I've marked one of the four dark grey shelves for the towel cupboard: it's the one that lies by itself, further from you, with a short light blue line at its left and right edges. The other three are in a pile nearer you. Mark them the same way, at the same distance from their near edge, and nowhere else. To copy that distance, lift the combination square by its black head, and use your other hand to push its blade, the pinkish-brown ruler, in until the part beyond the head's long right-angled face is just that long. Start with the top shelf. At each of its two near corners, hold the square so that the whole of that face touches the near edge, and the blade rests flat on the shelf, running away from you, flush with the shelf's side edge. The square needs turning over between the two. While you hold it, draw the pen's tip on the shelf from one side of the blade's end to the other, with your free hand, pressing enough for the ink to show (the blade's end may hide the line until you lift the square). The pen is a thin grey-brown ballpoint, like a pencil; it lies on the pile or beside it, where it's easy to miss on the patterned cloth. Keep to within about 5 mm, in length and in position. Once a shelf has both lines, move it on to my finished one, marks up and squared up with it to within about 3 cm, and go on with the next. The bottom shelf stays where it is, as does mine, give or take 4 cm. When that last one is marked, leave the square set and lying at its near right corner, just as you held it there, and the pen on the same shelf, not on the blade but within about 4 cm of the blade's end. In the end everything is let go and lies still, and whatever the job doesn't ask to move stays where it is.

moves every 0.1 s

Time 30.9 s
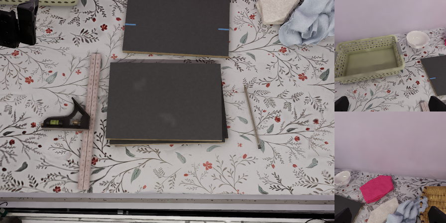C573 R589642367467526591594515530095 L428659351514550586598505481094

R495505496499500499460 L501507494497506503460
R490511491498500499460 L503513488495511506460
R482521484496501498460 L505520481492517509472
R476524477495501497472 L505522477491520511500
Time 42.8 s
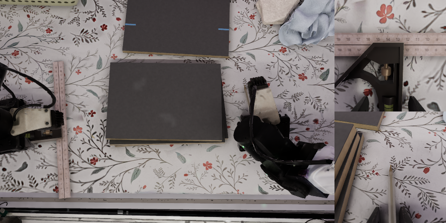C573 R541717318486567573598501518018 L424715303523597504513501401038

R501502499500500499476 L500500500500499501460
R501502499499499499488 L500500500500499500471
R501502499499500499494 L500499501500500500474
R501502499499500499494 L500500501500500500474
R500502498499499500494 L500500500500500500474
R501500499 L500488500
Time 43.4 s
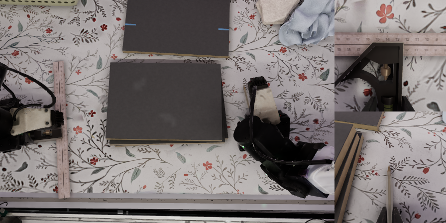C573 R541717318486567573598501518007 L424715303523597503513500401027

R500498499 L499476500
R500496498 L498462499
R499494498 L500452500
R499492499 L501448499502499498490
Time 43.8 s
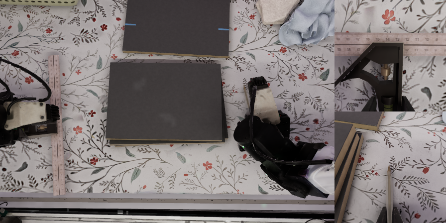C573 R541717318487567573598500518007 L423706304521598504514501401027

R499489499 L502451495
R498486500 L511463494498494498490
R496484500 L520474495498489498490
R494482502 L532484499498482497490
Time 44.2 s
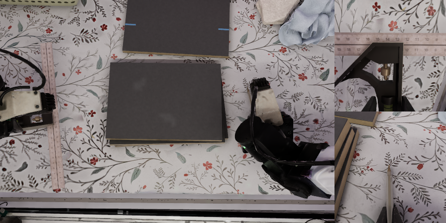C573 R543717317489569572598497518007 L425696304520598505519501402027

R492480503502499503494 L542488503500476496490
R490478504502499505494 L546490509501471496490
R488475506503499506494 L548492515502467496490
R487473507504500506494 L550491520504465495490
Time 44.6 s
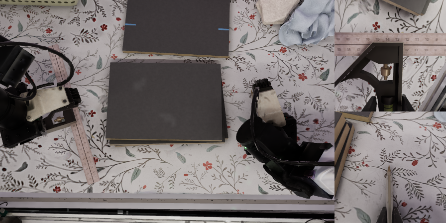C573 R545717316492571570598494518007 L437695303516599505538499408027

R485471508504499507494 L551490523505465495490
R483469510505499509494 L551488524506465494490
R482467510506499510494 L552488524506465494490
R480464512506499511494 L551488523506464494490
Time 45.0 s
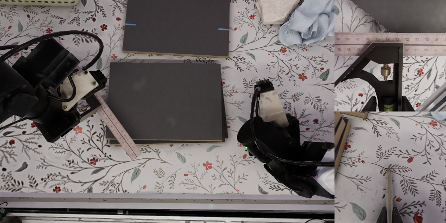C573 R547716315494572569598491518007 L450695306512599510563500422027

R479463513507499511494 L551488521506465494490
R478461514507499512494 L551488520506465494490
R477461513507499512494 L550488520507465494490
R478462513507500512494 L548488519506465495490
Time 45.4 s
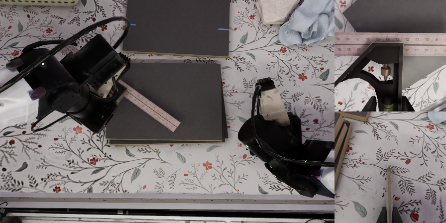C573 R547713315494573568598491518007 L466695310510598515583500444027

R477462513507499512494 L545488517505466496490
R478462513507499512494 L543489516505466497490
R478461513508499512494 L541489514505466498490
R478460513508499512494 L540489513505466498490
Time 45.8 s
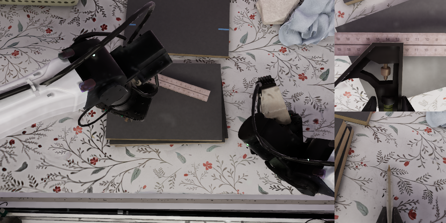C573 R547711315494573568598491518007 L481694315506598518596500471027

R478460513508500512494 L539489512504467499490
R478460513508500512494 L534493511504469499490
R479461513508499512494 L529497510504471500490
R479460512508499512494 L516507506504478502490
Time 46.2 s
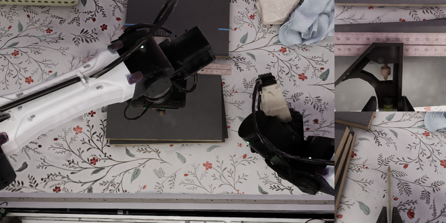C573 R547709315494573568598491518007 L494695318502598519600498497027

R479460512508499512494 L507512503504484502490
R479462513508500512494 L500509502505490502490
R479463513508500512494 L499506503505493501490
R480465512507499512494 L499507504506496501490
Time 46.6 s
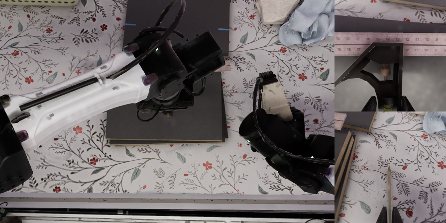C573 R546707315495573568598490518007 L495699318499598519600499507027

R480464512508499512494 L499511503506498501490
R479464513508499513494 L499512503506499502490
R478464513508500513494 L500508504506499501490
R478464513508499513494 L502505505506499500490
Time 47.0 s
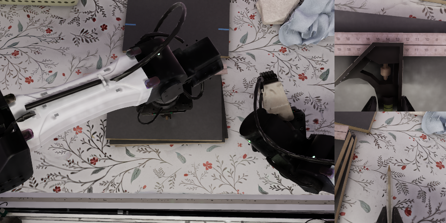C573 R547706315495573568598490518007 L495703318498598518600500509027

R478463513508499513494 L502506505506499500490
R479462513508499513494 L501507504506500501490
R479463513508500513494 L500507504506500501490
R479464513508499513494 L500504504506500501490
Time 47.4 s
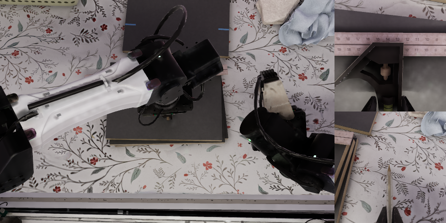C573 R546705315495573568598491518007 L495705318499598519600500509027

R479466512508499512494 L500501503506500501490
R480467512508499512494 L501499504506500501490
R479467512508499513494 L500499503505500501490
R479467513508499513494 L499499503505500501490
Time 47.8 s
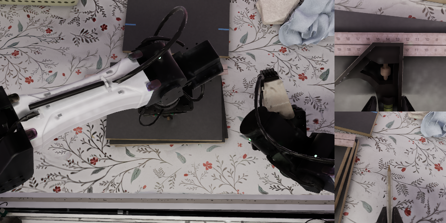C573 R546703316493572569598492518007 L495706318499598520600500509027

R480470512507500512494 L499499502505500501490
R485479509505500509494 L500498502503499501490
R492491504503500505494 L499497501
R497500500 L499496501
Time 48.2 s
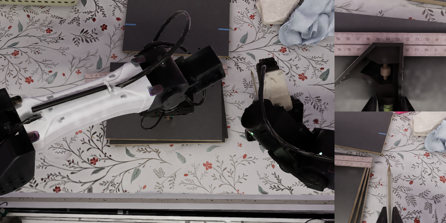C573 R541696318487567573598500518007 L495706318497597523600501509027

R500502499 L499497501
R501503498 L500497501
R502504498 L500497501
R502504497 L500497501
R502504498 L500497500
R502504498 L500497500
R503504498 L501497500
R503504498 L501497500
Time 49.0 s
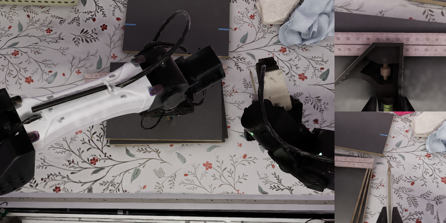C573 R541696318486567573598501518007 L495706318497597523600501509027

R502503498 L501497500
L501497500
L502498501
L502498501
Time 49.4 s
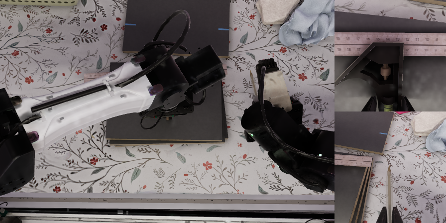C573 R541696318486567573598501518007 L495706318496597523600501509027

L502499500
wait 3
L501501500
L501503500
L501503500500501499519
L501503500500501499519
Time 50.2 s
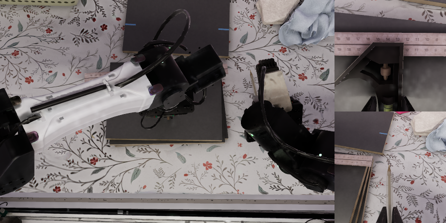C573 R541696318486567573598501518007 L495705319497597523600501509036

L501503500500501499518
L499503499
L498503498
L497503497
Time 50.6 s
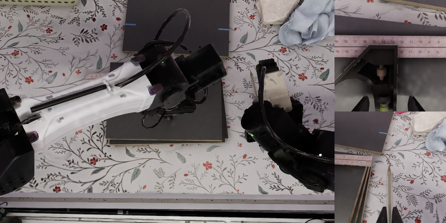C573 R541696318486567573598500518007 L496705319499597524600499509045

L496503497
R494500500 L497491497
R487501500500501500494 L498479497
R476501499500502500494 L498465498
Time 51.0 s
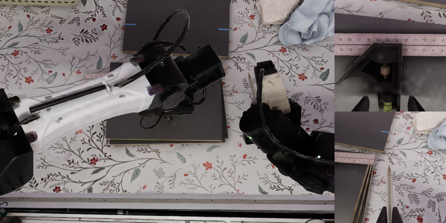C573 R539697317486568572598501519007 L495704319498597524600500509045

R467500502500504499494 L498454500
R458496504501507500494 L490458504500504498460
R456494505502508501494 L480468505500507498460
R471495505503508500494 L479484503499506499471
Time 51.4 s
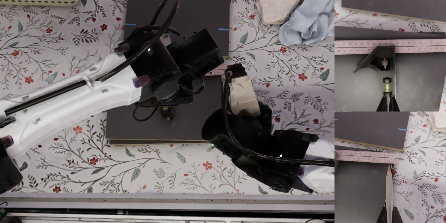C573 R526698315486569571598501518007 L494692320502597526600497506001

R474497504502508499494 L473494510499511497500
R473498504502509499494 L473502515500516493500
R465497504502508499494 L467506518501521490500
R464499502503508499494 L468498524503524486500
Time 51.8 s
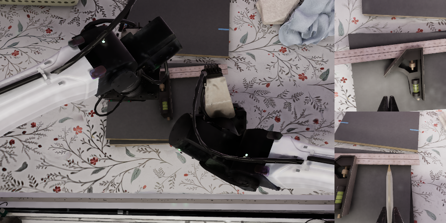C573 R515697315489569572599502513007 L480692322507597524600494495000

R474502502502507498494 L475492527505526483500
R480504504502507498494 L479493526506528482500
R489509505502506498494 L479497524505529483500
R493513505503505498494 L478499522504530484500
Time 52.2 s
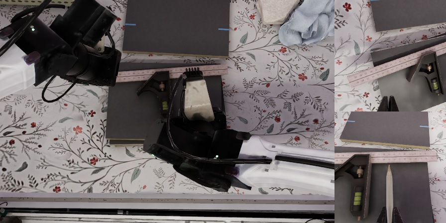C573 R508700314492569572600502509007 L466690329525594524595481476000

R497516505503504498494 L477498522505531484500
R497516506503503498494 L477497520505531484500
R497510506503503499494 L489497511504525487500
R498507507504502500494 L492497509504525487500
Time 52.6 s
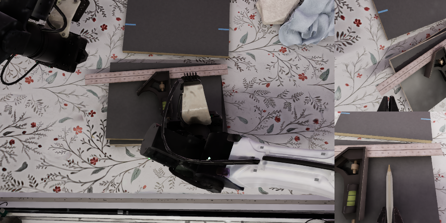C573 R508704314494570571600500508007 L455690336539590521586472457000

R498505506504502500494 L494498506503523488500
R498505506504502500494 L491498506502522488500
R501507505503502499494 L492500505501516490500
R502508505503502498494 L495502503499515491500
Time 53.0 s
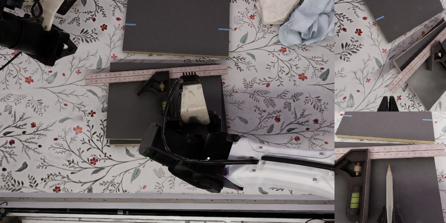C573 R507704314493569572600503508007 L450688339548585519577469444000

R502508505503502498494 L499504500498515492500
R503509504503502497494 L498504501497513492500
R503509504503502497494 L497504504497511493500
R504509504502502497494 L498503505498510493500
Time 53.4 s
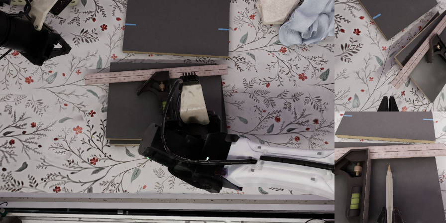C573 R507705314493569572600503507007 L447688340553584515570467437000

R503509504502502497494 L500502504498510493500
R503508504502502497494 L500502503497509492500
R503509504502501497494 L499502504497508492500
R503508504503501497494 L502502504497507493500
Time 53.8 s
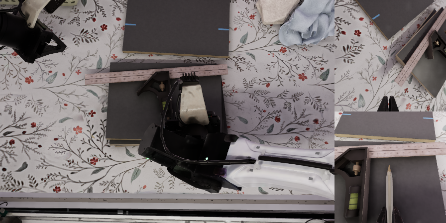C573 R507705314493569572600502507007 L444688341555582512566466433000

R503507504503501498494 L505502502497505494500
R503507504502501497494 L507502501497504494500
R503506504502501497494 L508502501496503494500
R503505503502501497494 L507502501496503495500
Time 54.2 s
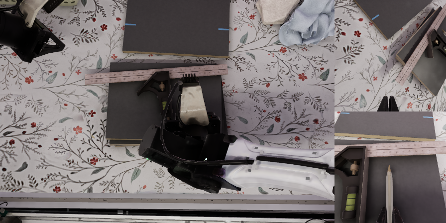C573 R507707315494568573600501507007 L444688341556582511564465431000

R502502503 L507503501496503495500
R501499502 L506503501497502496500
R500498502 L504502500497501497500
hold
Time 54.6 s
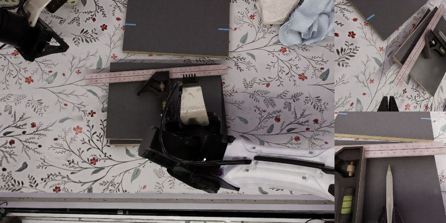C573 R508707315495567574600500506007 L446689341559580508561461431000

L500498501
hold
hold
hold
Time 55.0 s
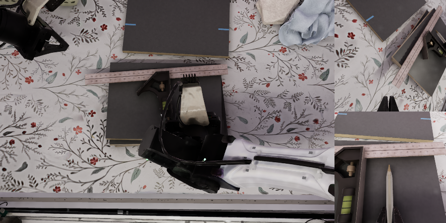C573 R508707315496567574600500506007 L446689341560579507561460432000

hold
R500500500500500500514
R499499500500500501514
R499500500500500501513
hold
